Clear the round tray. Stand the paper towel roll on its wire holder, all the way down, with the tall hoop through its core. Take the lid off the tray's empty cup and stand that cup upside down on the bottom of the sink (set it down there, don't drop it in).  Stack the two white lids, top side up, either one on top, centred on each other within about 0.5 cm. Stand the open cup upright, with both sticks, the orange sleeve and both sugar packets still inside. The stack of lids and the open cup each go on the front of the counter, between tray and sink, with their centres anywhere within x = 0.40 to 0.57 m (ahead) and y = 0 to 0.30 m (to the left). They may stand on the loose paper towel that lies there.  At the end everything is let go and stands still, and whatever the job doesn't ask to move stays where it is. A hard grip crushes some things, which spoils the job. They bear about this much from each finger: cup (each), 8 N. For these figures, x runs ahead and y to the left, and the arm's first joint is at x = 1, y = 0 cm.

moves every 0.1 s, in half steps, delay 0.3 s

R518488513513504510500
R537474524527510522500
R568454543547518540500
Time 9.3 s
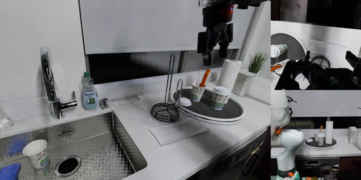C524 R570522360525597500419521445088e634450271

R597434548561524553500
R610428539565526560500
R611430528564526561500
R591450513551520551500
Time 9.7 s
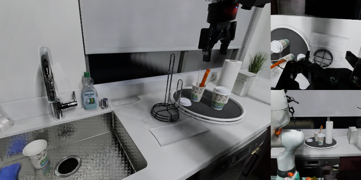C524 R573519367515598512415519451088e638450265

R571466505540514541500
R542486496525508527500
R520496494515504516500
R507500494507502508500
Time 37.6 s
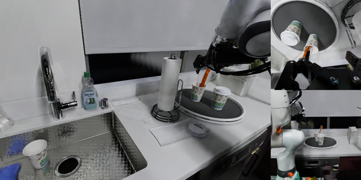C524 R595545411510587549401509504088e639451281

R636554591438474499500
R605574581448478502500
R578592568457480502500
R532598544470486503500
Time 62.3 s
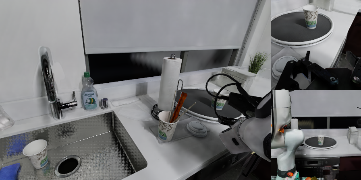C524 R613581365545544578587499450088e633451278

R522524710499506497500
R523540699497504496500
R524552686497504496500
R523564646495502496500
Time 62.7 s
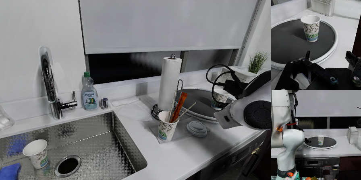C524 R622579389547542577585502447088e631452287

R520570611
R509558573
R501540549
R497524534
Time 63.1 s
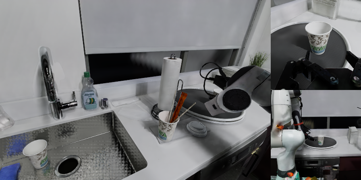C524 R626583411550542576583502445088e626458302

R496514527
R497510525
R498508523
R499510520
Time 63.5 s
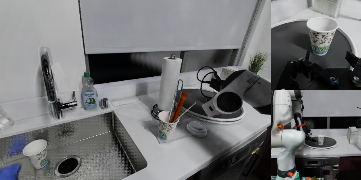C524 R627588415550542575583499445088e623462308

R502510514
R503508508
R501504503
hold
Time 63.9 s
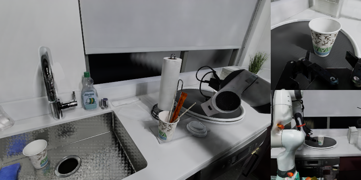C524 R627588418550543576584500445088e623462309

R499496497
R499496497
R499496497
R499496497
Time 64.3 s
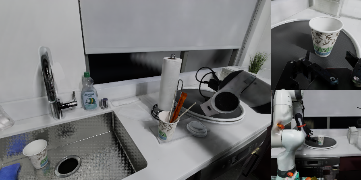C524 R627589419550543576584500445088e622463311

R499496497
R499496497
R499496497
R499496497
R499496497
R499496497
R499496497
R499496497
R499496497
R499498497
R500500496
R500500496
R500500496
hold
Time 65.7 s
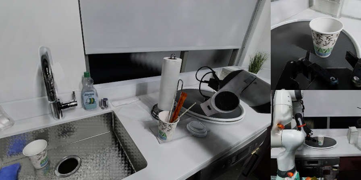C524 R627589419550543576584500445088e622463311

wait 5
R509514518
R517526535
R525536550
R533546565
R536554573
R537556575
R533554571
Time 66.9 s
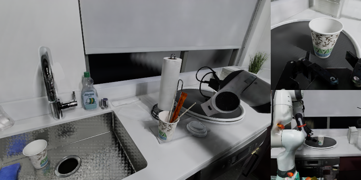C524 R629589420550542576584499445088e622464312

R530550567
R520542551
R512534539
R506528529
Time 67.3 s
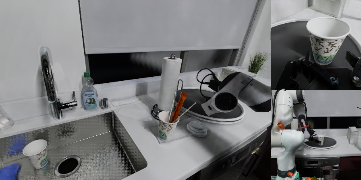C524 R634594427550542576584499445088e622468317

R502522523
R503520521
R505518518
R506514512502500501481
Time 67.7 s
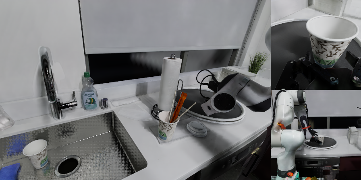C524 R635596431550542576584499445088e622471321

R504510506500500500481
R499470502500500500483
R498432499500500500492
R497414492488500512500
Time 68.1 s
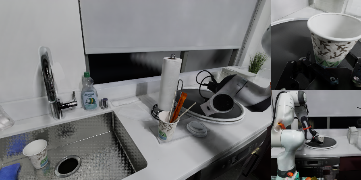C524 R636598433550542576584500445082e621472323

R498406481474502521500
R501426470453504538500
R500446462439504549500
R499468460441504545500
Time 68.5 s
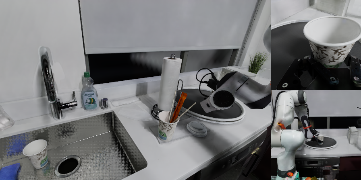C524 R635594435548546575584502445069e623471321

R498478468452500539500
R492490470457500535500
R486500464459498529500
R487502458457500530500
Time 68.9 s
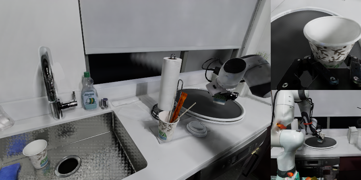C524 R636588432537573557580505441069e632464315

R484502455459498529500
R489500448451498534500
R491498449457498526500
R485496448444498533500
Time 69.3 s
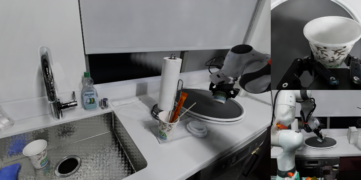C524 R635588432523588542578509438069e637464315

R479498446434500542500
R474500448426500549500
R469504459424500552500
R466516468436498547500
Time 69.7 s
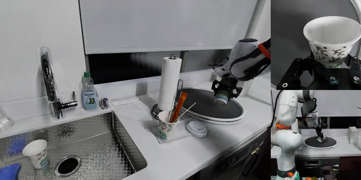C524 R636588428509597522574508433069e642464316

R460526477447496541500
R458538482466492530500
R455544483478492523500
R456542481486490515500
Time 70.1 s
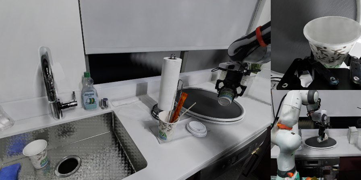C524 R638588423490599490570500428069e647469322

R458538478490490511500
R462522477493490510500
R465508481496492509500
R468498483497492507500
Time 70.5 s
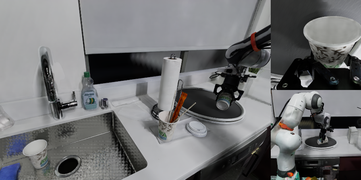C524 R637596424483597482569499428069e650476329

R468494483497492507500
R468494483497492507500
R468494483497492507500
R471494482497492507511
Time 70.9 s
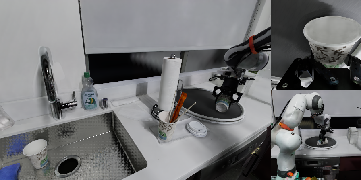C524 R636598423482597481569499428069e651477330

R480496482496494505511
R491496482506496492510
R500496487519498478500
R506492492542500458500
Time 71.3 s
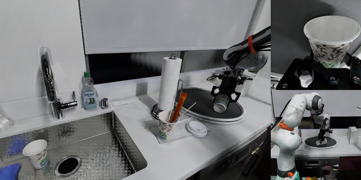C524 R633598423481596481571501430075e650477330

R512486493557502441500
R511480485568504432500
R508474479571504430500
R505474476566504441500
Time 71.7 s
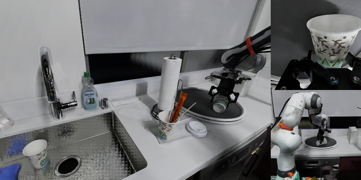C524 R632600425490599491573501432080e647474327

R500476476554502457500
R500480482551502462500
R501482489542502473500
R501484494546502469500
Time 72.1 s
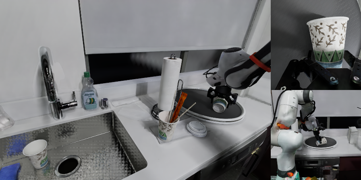C524 R634599425526594522573496432080e636467320

R497486496540500477500
R498486499550500464500
R502488501554502457500
R500490504562502450500
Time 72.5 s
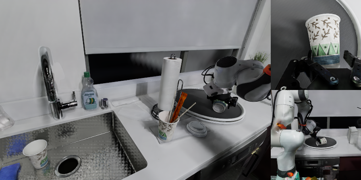C524 R635597424542581541573497431080e628466317

R493496506553500459500
R491498509545498466500
R497498512531498482500
R500494513520498492500
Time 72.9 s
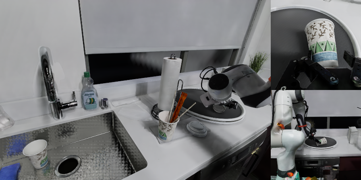C524 R636596423558558557572497430080e621467316

R502492514512498497500
R501488516511498501500
R499490515511498501500
R496492514509496500500
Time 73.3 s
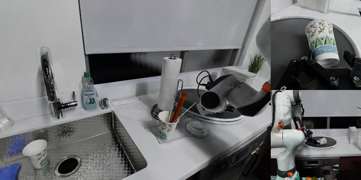C524 R635597422564543563571497430080e614471318

R495494511506496501500
R495498506
R496500503
hold
